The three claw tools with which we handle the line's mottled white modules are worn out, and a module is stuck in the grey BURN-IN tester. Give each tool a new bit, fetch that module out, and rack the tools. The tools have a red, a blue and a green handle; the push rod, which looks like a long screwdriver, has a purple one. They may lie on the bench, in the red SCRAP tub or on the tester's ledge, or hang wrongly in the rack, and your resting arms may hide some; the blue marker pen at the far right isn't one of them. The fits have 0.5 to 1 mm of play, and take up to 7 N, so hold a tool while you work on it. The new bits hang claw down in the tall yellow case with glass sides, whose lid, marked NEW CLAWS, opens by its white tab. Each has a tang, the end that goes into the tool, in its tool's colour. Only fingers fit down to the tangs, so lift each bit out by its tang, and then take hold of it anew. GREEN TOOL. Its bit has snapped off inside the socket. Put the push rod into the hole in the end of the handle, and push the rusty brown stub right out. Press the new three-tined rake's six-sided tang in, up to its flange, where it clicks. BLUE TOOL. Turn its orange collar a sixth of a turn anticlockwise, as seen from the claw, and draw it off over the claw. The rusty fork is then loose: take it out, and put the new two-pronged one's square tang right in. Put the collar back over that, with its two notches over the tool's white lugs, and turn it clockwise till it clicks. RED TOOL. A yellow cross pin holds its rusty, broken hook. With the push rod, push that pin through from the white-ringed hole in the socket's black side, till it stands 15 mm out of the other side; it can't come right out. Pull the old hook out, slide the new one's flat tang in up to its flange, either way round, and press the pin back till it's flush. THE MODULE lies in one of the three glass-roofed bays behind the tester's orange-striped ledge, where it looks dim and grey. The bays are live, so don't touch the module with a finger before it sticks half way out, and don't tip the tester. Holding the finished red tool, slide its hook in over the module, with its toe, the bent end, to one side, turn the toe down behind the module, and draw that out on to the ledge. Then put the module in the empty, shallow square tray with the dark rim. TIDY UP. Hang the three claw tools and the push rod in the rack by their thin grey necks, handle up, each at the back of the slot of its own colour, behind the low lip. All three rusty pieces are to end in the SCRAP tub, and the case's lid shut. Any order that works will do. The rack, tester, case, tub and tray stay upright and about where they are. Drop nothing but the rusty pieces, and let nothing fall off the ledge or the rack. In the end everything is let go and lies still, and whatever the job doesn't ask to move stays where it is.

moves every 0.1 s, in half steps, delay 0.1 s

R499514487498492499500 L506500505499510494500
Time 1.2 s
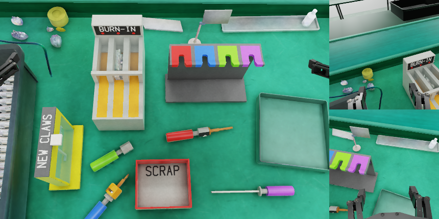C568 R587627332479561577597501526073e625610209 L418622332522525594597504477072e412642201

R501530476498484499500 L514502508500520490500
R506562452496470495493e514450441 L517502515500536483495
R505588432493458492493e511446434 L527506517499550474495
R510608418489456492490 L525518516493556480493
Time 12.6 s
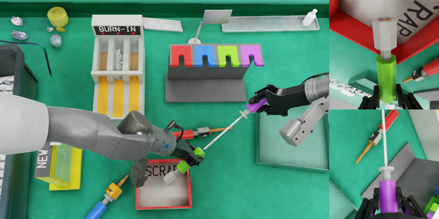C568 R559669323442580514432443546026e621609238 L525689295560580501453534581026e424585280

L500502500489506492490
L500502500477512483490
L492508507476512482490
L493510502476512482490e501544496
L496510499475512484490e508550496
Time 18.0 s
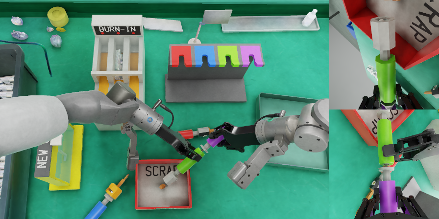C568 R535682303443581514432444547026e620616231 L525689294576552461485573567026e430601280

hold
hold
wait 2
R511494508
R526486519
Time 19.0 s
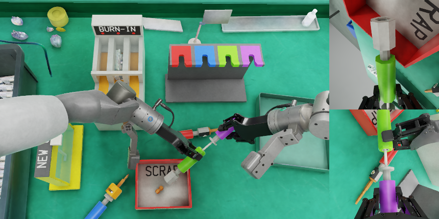C568 R541678308441580512432443547026e621613233 L525688295577551462485572567026e430601280

R559470548
R557472547
R536482532
R530484527
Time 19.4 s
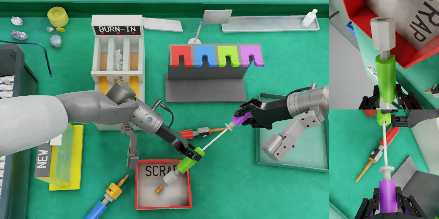C568 R551673316442580513432444547026e621611236 L525688294577552462485572567026e430601280

R531482525504502498490
R531482525
R526486522
R523488519
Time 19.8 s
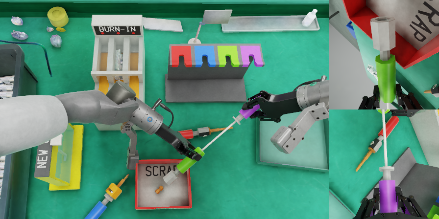C568 R556671320442581514432443547026e621609237 L525688294577552462485572567026e430601280

R518490516
R512492511
R512492511
R513492512
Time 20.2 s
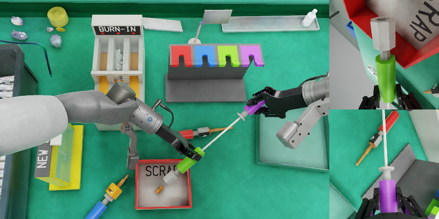C568 R559669322443581514432444547026e621609238 L525688294577552462485572567026e430601280

R512490514
R511488513
R507490510
R504494505
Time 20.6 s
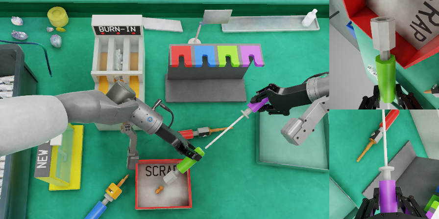C568 R561668323443581514432444547026e621609239 L525688294577552462485572567026e430601280

R502496504
R502496504
R502496504
R502496504
R500496503
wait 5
L488488506504496498490
L476474512509494494490
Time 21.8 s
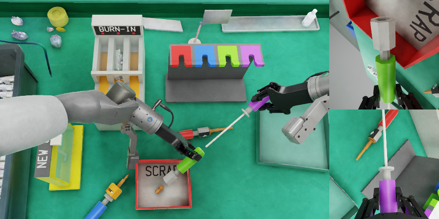C568 R561668324443581515432443547026e621608239 L524688294577552462485572568026e428600279

L461446529521486488490
L454426538530480483490
L487414555538474476490
L525414568545470473490
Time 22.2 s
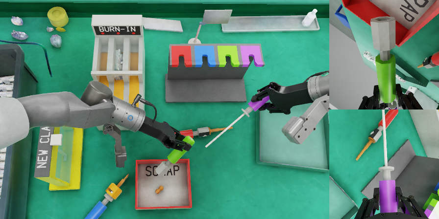C568 R561668324443581515432443547026e621608239 L517677302585549481482561577026e415594275

L547418572547470473490
L551426572546470472490
L555432570546472472490
L558438570545470473490
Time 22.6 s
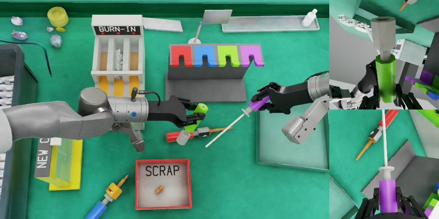C568 R561668324443581515432443547026e621608239 L526661318593532516473535590026e409595272

L567438571546470472490e543556509
L568442573546472472490e562564513
L560450567539474474490
L555458557534476478490
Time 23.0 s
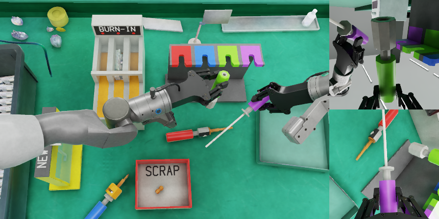C568 R561668324443581515432443547026e621608239 L540646336590499545456508589026e419605274

L538474540521484485490
L525486523512492491490
L511494513506496495490
L506500502
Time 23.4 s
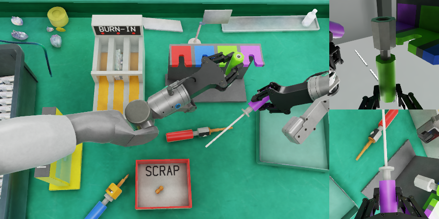C568 R561668324443581515432443547026e621608239 L545642342585487551449502586026e428610276

hold
hold
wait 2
L499500504
L499500512
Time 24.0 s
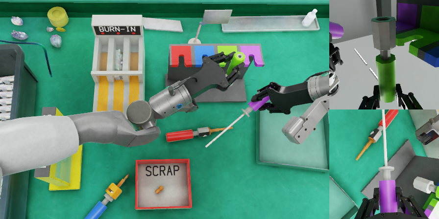C568 R561668324443581515432443547026e621608239 L545642342585487551449501586026e429611276

L498500523
L499500529
L498500533
L500502534
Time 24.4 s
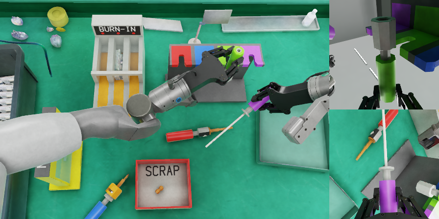C568 R561668324443581515432443547026e621608239 L545642347585486550449502586026e431611276

L499502532
L499502529
L499502519
L499502519
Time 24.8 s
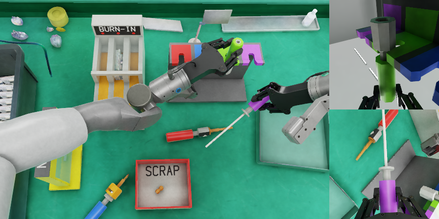C568 R561668324443581515432443547026e621608239 L545642352585486550449501586026e434612276

L501502516
L500500517
L500508510
L498512506
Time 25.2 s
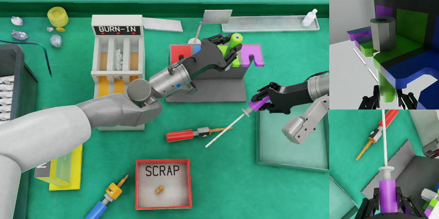C568 R561668324443581515432443547026e621608239 L545643355585486551449501586026e436613276

L499514502
L499508502
hold
hold
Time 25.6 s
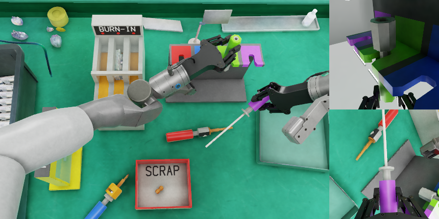C568 R561668324443581515432443547026e621608239 L545644355585487551449501586026e437614276

hold
L499500502500498500517
L499500502502500501517
L500502500502500501515
hold
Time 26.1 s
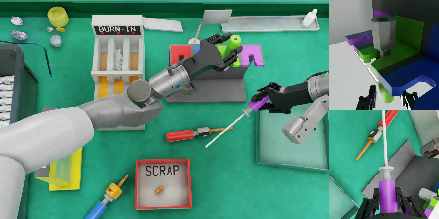C568 R561668324443581515432443547026e621608239 L545644356585486551449501586040e437614276

hold
hold
hold
L492500494
L482500487
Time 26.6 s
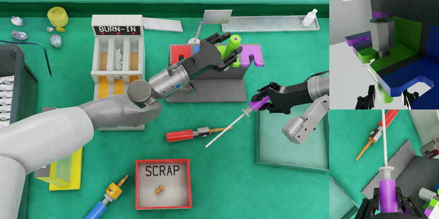C568 R561668324443581515432443547026e621608239 L545644355585486551449501586042e437614276

L465504484
L455504480
L458504479
L464502481
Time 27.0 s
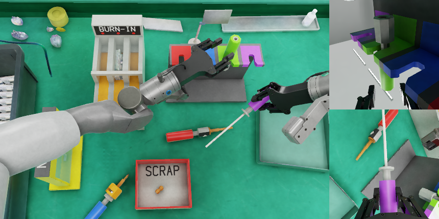C568 R561668324443581515432443547026e621608239 L537646351585487551448501586042e429612274

L461504472486496495500
L455510460472490491500
L466516452456486485500
L480520450445482480500
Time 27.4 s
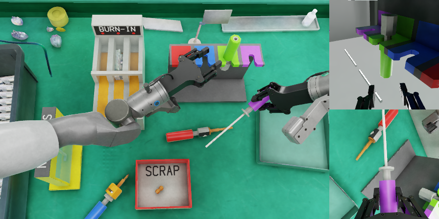C568 R561668324443581515432443547026e621608239 L530647345581490557444515582042e420611272

L486526455442480477500
L487530463442480477500
L485536469442482477500
L486538472442482477500e479530467
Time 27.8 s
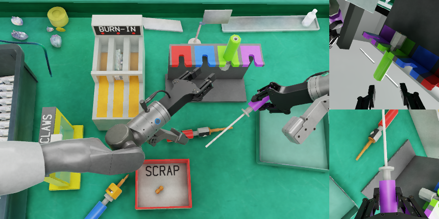C568 R561668324443581515432443547026e621608239 L527653337571506570439555558042e413614266

L483540475444480479500e482530467
L483538475442478477500
L483538475442480477500
L485538477444480479500
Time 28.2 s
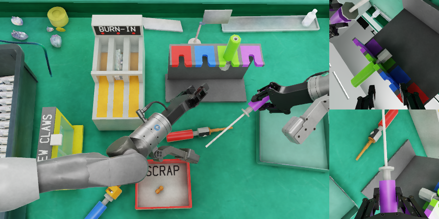C568 R561668324443581515432443547026e621608239 L524662332563526573445581519042e410619261

L484540478444478479500
L484538478445480477500
L483538480444480479500
L481540481444478479500
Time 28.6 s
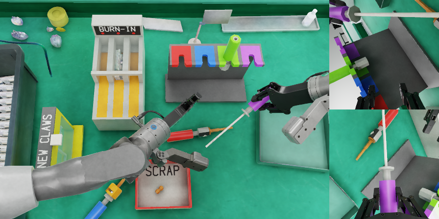C568 R561668324443581515432443547026e621608239 L521671327558547566459588474042e409623256

L484538481445478477500
L483540483444480479500
L481540486445480480500
L479540487445478480500e506526475
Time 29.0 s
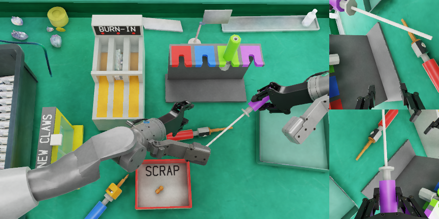C568 R561668324443581515432443547026e621608239 L517681322559564549481570431042e409627252

L482544484443478480500e509528474
L483542483444478479500
L483542485444478479500
L481544486444478479500
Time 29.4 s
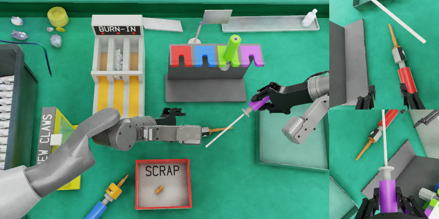C568 R561668324443581515432443547026e621608239 L515689317562572531500540408042e410631248

L483538490450480480500
L484534491456482485500
L489524495470488490500
L492516497482492494500
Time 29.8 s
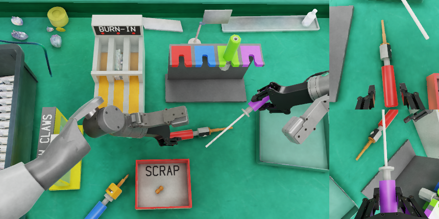C568 R561668324443581515432443547026e621608239 L512696314568571514515506401042e413634247

L496506499491496496500
hold
hold
hold
